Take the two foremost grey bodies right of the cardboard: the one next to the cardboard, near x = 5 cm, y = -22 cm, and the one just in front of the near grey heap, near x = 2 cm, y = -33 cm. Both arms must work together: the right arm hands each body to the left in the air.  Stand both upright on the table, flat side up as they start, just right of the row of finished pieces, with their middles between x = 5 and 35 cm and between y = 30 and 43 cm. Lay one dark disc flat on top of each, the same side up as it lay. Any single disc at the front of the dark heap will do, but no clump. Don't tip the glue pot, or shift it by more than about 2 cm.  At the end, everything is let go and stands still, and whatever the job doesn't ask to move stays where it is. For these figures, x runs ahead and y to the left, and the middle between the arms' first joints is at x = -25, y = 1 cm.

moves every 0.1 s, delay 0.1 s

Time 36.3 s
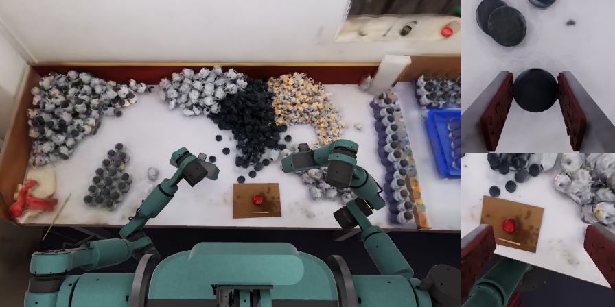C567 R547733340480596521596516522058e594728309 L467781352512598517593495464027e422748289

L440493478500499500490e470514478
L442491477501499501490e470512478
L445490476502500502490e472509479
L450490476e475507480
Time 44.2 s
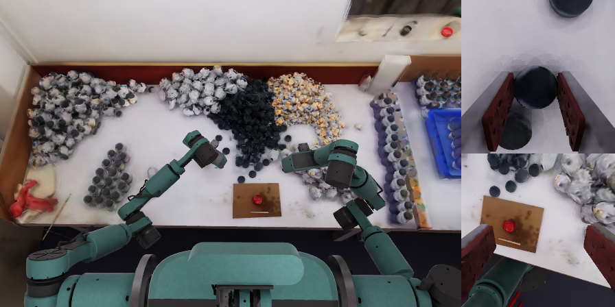C567 R547733340480596521596516522058e594728309 L478785369512598517581500441026e424738304

hold
hold
hold
L496499499500499499490e498502498
L486497497500498499490e493507494
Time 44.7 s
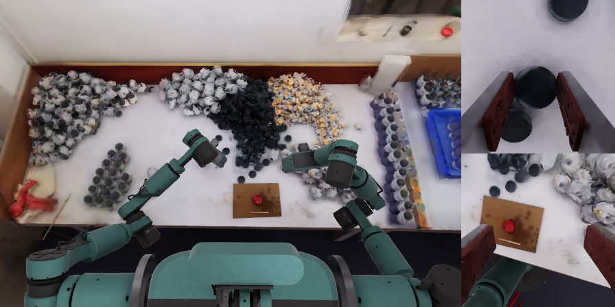C567 R547733340480596521596516522058e594728309 L478783369513598518581500441026e423738304

L472495494500496499490e488511490
L458493490499495499490e483515485
L447491486499494499490e480517481
L439490482499492499490e477518478
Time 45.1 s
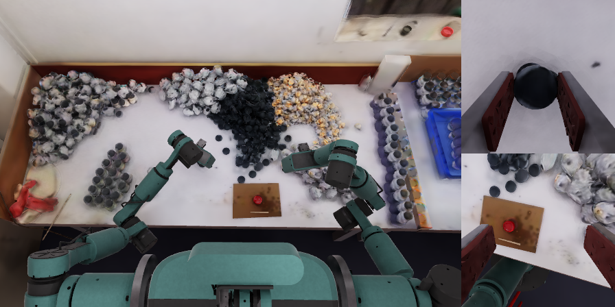C567 R547733340480596521596516522058e594728309 L465780366515597518584497446026e418743299

L434491477499491500490e476517476
L433490473500491501490e477516475
L437489472501492502490e478513476
L446491473500493502490e481510479
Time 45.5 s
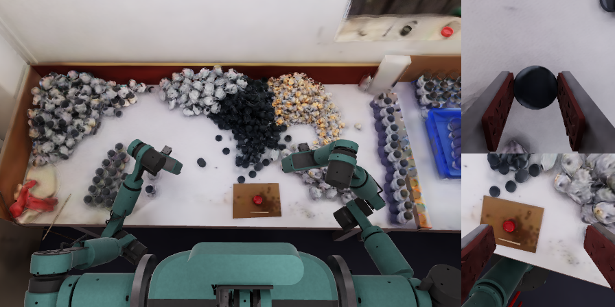C567 R547733340480596521596516522058e594728309 L437775357512597520590498457026e409750289

L459493478500494501490e486507484
L477496487500497501490e492504490
L492499495e497501496
L498500499
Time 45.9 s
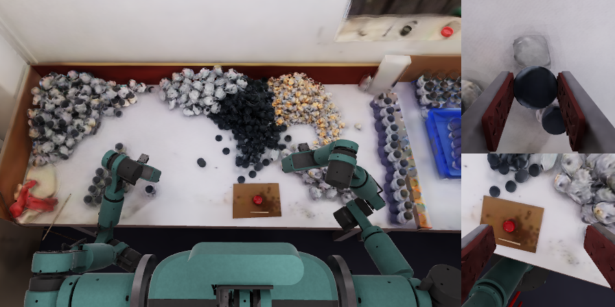C567 R547733340480596521596516522058e594728309 L422772350509597521593499464027e403753284

hold
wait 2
L501503503
L502506506
L501507507
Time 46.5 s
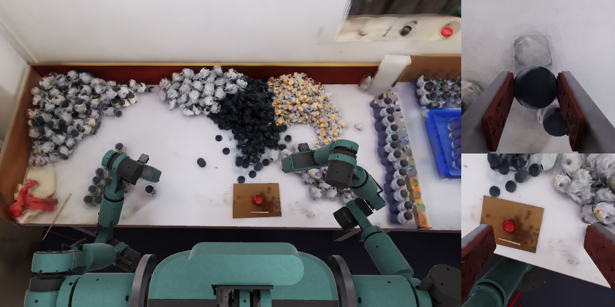C567 R547733340480596521596516522058e594728309 L422773351509597521593499464026e403753284

L501507507
L501508507
L501508506
L501509504
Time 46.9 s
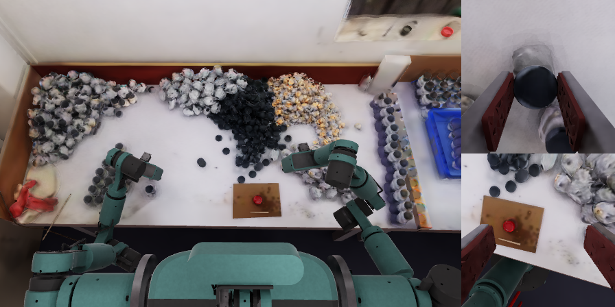C567 R547733340480596521596516522058e594728309 L423776353509597520593499464026e403753283

L501510503
L500507502
L500505501
L500503500500500500520
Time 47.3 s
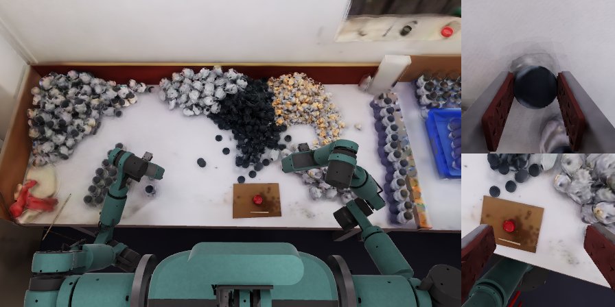C567 R547733340480596521596516522058e594728309 L423779355509597521593499464026e402753283

L500501500500500500520
L500500500500500500513
hold
hold
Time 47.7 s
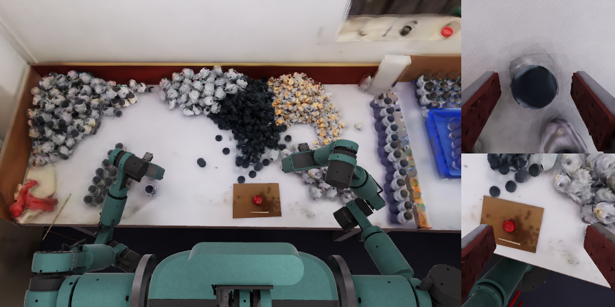C567 R547733340480596521596516522058e594728309 L423780355509597521593499464046e402753283

hold
L500494500
L500489500
L500487500
L500487500
L500487501
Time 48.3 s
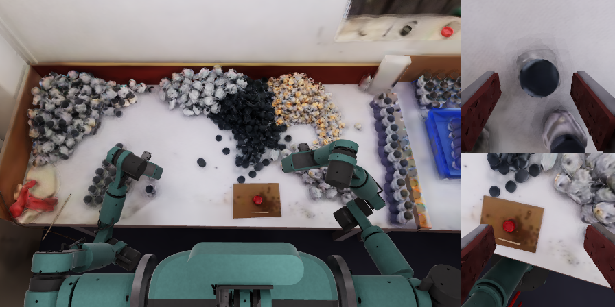C567 R547733340480596521596516522058e594728309 L422776354508598520593500464046e402752285

L500487501
L501487500
L501486500
L500492501
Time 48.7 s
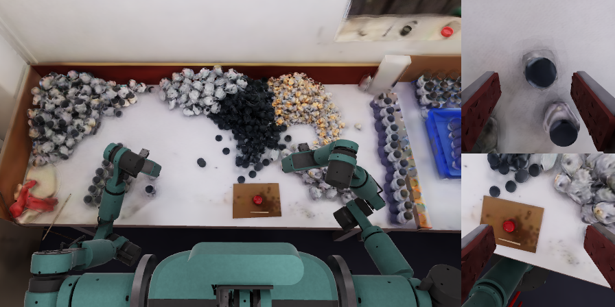C567 R547733340480596521596516522058e594728309 L422771354508598520593500464046e403751288

hold
hold
hold
hold
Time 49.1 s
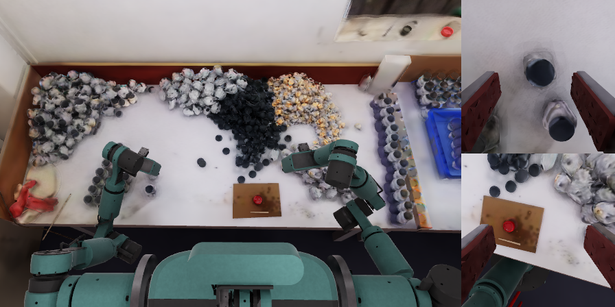C567 R547733340480596521596516522058e594728309 L422769355508598520593500464046e403750289

hold
hold
hold
hold
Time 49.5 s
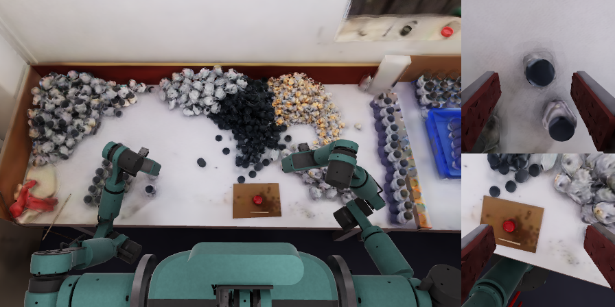C567 R547733340480596521596516522058e594728309 L422769355508598520593500464046e403750289

hold
hold
hold
hold
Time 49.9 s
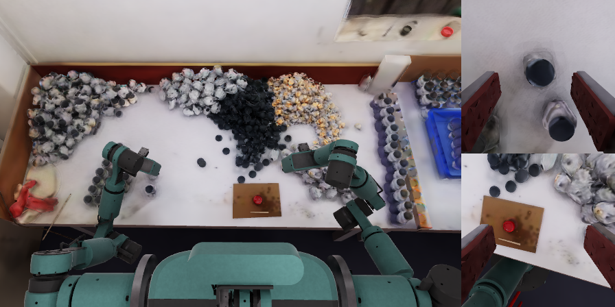C567 R547733340480596521596516522058e594728309 L422769355508598520593500464046e403750289

hold
hold
hold
hold
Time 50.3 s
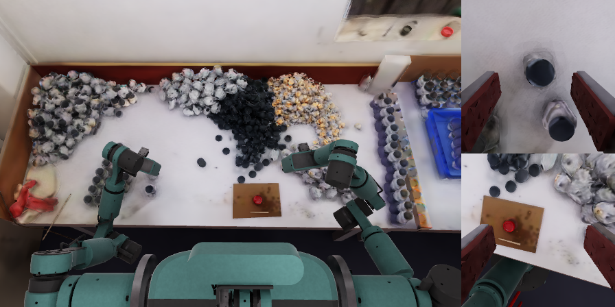C567 R547733340480596521596516522058e594728309 L422769355508598520593500464046e403750289

done
